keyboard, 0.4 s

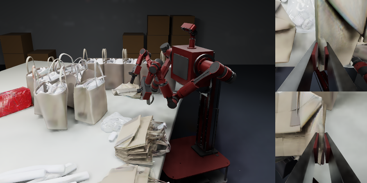R -52 648 2008, -35 85 -40, -23 33 91, 9. L 30 650 1648, -25 86 44, -11 -48 87, 9. Camera 900, 0 34 94, 100 0 0

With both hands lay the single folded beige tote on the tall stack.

R> d3 r8 s18 e2 x9 L> a7 r8 s22 k1 e1 x9
